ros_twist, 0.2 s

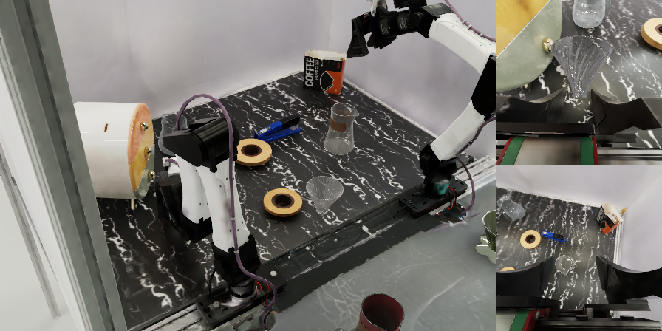R 339 -300 312, 87 15 -47, 18 -98 3, 89. L 337 291 24, 90 -32 -31, -34 -94 -1, 51. Camera -616 690 938, 66 -43 -62, -54 -84 0

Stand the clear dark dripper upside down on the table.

right_twist: {linear: {x: 0.000, y: 0.000, z: 0.000}, angular: {x: 0.00, y: 0.00, z: 0.00}}
right_gripper: {position: 0.089}
left_twist: {linear: {x: -0.002, y: 0.000, z: 0.000}, angular: {x: 0.00, y: 0.01, z: 0.01}}
left_gripper: {position: 0.008}
